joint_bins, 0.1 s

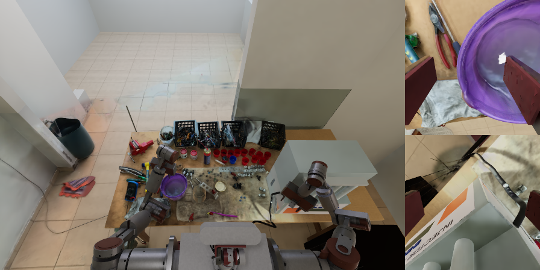R joints 150 -47 -111 -116 87 140 -81, 317 -425 251, 1 1 -100, 67 74 2, 84. L joints -126 -99 114 -95 -5 132 -12, 528 316 179, 2 7 -100, -27 -96 -7, 57. Camera -76 77 1323, 64 0 -77, 1 -100 1

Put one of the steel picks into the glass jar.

128 128 128 128 128 128 128 255 123 130 140 137 116 122 142 140
